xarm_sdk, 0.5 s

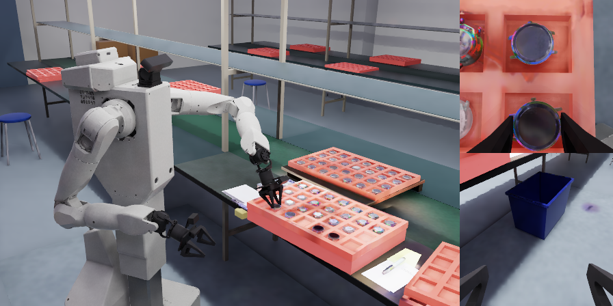R 453 -242 48, 95 1 -33, 1 -100 0, 89. L 606 103 102, 44 -21 -87, -44 -90 0, 42. Base. Camera 1086 -1548 952, -36 87 -34, 92 38 0
right.set_servo_cartesian([453.4, -242.1, 48.5, -179.7, -71.0, 0.1])
right.set_gripper_position(842)
left.set_servo_cartesian([606.3, 103.0, 101.5, 180.0, -29.1, -26.0])
left.set_gripper_position(395)
base.move(0.0, 0.0, 0.0)

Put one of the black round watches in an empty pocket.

right.set_servo_cartesian([453.4, -242.1, 48.6, -179.7, -71.0, 0.1])
left.set_servo_cartesian([607.0, 104.3, 94.7, 180.0, -29.2, -25.7])
left.set_gripper_position(513)
base.move(-0.1, 0.0, 0.0)
